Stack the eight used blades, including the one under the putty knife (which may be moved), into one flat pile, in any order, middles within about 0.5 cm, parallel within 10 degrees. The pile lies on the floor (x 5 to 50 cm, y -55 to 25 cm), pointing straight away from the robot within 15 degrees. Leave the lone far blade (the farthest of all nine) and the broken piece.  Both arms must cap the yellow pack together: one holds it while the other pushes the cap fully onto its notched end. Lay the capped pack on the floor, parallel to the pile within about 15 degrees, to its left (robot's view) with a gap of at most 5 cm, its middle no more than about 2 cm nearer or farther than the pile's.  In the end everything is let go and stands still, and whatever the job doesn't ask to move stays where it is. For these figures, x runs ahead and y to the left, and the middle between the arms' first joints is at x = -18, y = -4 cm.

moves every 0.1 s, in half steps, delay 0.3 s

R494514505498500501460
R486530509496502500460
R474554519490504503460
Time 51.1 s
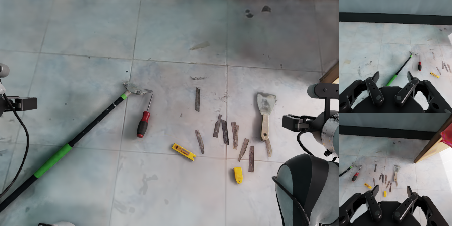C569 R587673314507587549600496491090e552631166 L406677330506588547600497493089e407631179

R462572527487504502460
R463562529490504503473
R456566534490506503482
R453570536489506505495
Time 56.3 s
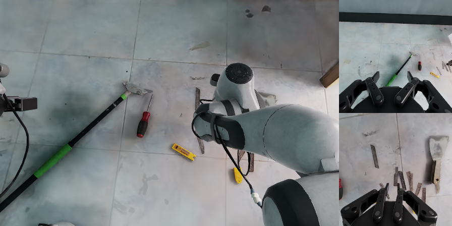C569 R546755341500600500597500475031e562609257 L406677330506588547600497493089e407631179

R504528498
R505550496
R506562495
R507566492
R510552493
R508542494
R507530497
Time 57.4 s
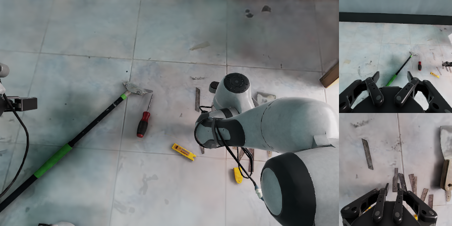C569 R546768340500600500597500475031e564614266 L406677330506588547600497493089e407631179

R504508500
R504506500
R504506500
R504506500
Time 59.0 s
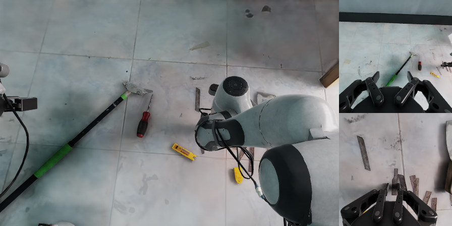C569 R547772340500600500597500475031e564616270 L406677330506588547600497493089e407631179

R501506497
R503508496
R503506496
R503506496
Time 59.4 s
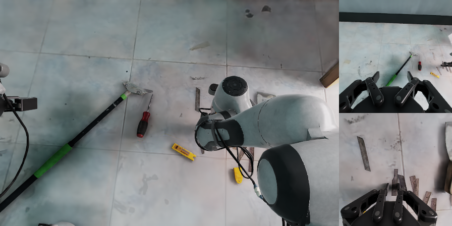C569 R547772341500600501597500475031e563616270 L406677330506588547600497493089e407631179

R503506496
R501506497
R501506497
R501506497
R501506497
R501506497
R501506497498502501486
R501506497498502501486
R501506497498502501486
R504506494
R503502492
R503502492
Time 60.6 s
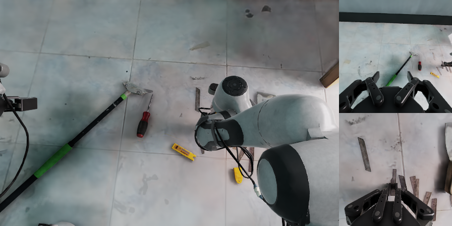C569 R547772341500600501597500475018e563616270 L406677330506588547600497493089e407631179

R503488492
R503476492
R507452488498496501500
R514430482498490501500
R530428470498478501500
R540434459498470501500
R534450455498474501500
R530472448496476502500
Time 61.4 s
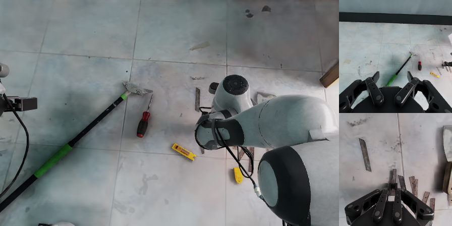C569 R547770342500600501597500477018e564615268 L406677330506588547600497493089e407631179

R522488449496480502500
R518494454496480502500
R512492465499486503500
R506492475501490502500
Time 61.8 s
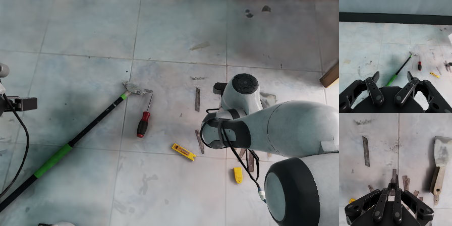C569 R553766339501600501599499490018e565612263 L406677330506588547600497493089e407631179

R502496481501494502500
R501500484
R501504484
R500504487
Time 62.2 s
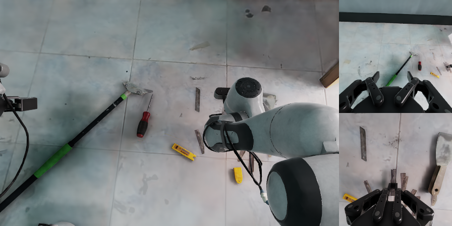C569 R555767336501600500600499495018e565612263 L406677330506588547600497493089e407631179

R501506488
R502506490
R505502491
R505498491
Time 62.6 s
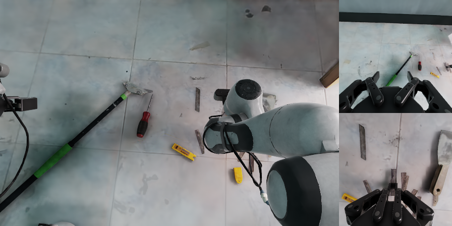C569 R555769335500600500600500496018e565612264 L406677330506588547600497493089e407631179

R505494493
R505492493
R505492493
R505492493
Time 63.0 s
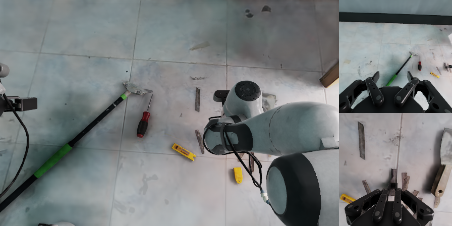C569 R554770335500600499600500496018e566613265 L406677330506588547600497493089e407631179

R505492493
R503492492
R501490493
R500490496
R496490497
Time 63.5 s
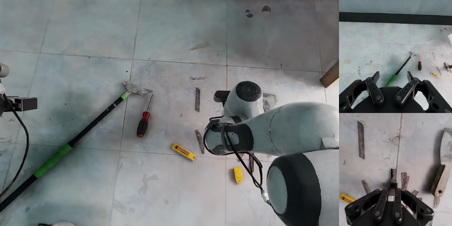C569 R555770335500600500600500497018e566613265 L406677330506588547600497493089e407631179

R497494499
R497496499
hold
hold
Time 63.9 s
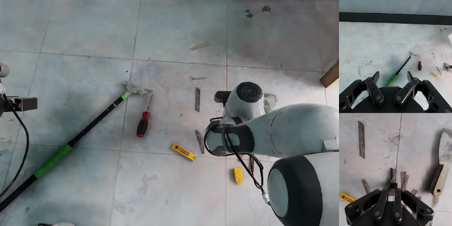C569 R555769334500600500600500498018e566612264 L406677330506588547600497493089e407631179

hold
hold
R499502498498500501519
R499502498498500501519
R499502498498500501518
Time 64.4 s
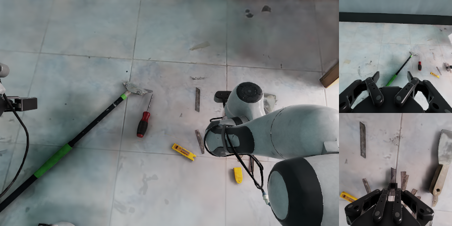C569 R555769334500600501600500498018e566612263 L406677330506588547600497493089e407631179

R499502498498500501506
hold
hold
hold
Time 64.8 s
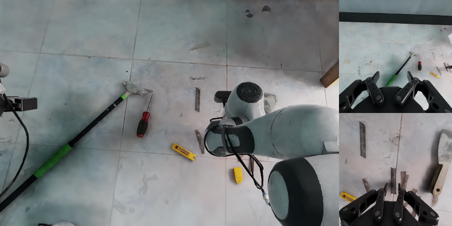C569 R555769334500600500600500498036e566612263 L406677330506588547600497493089e407631179

hold
hold
hold
hold
